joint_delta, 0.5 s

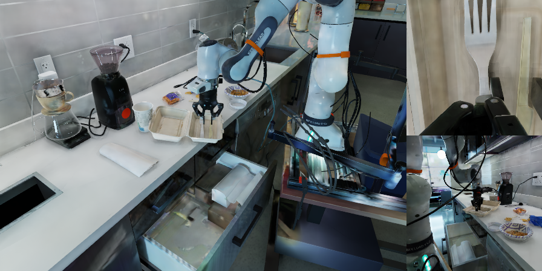R joints 7 5 15 -137 -5 142 -78, 462 184 41, 0 -2 -100, -97 -23 0, 27. Camera 173 1139 630, 26 -79 -56, -95 -31 0

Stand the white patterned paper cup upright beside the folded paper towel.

R512608479752512397813509
